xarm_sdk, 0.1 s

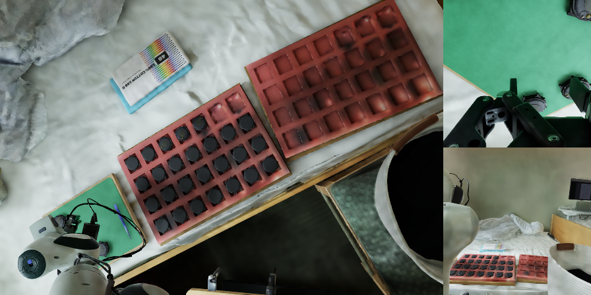R 702 -268 92, 31 -6 -95, 20 98 0, 62. Camera -6 -457 1137, 20 -8 -98, -98 -2 -20
arm.set_servo_cartesian([702.3, -268.4, 92.5, 179.8, 18.4, 168.4])
arm.set_gripper_position(596)

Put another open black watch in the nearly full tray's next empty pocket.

arm.set_servo_cartesian([764.4, -231.9, 80.1, 180.2, 18.8, 175.4])
arm.set_gripper_position(592)
